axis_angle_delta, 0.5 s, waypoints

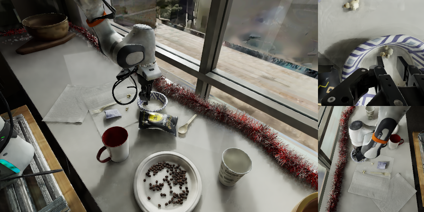R 544 -16 34, 0 0 -100, 84 54 0, 28. Camera 142 -534 593, 50 54 -67, 74 -67 1

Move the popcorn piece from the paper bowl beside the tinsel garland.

position: -0.4 0.1 -1.6; rotation: -0.21 -0.67 0.71 0.3; gripper: 2.8
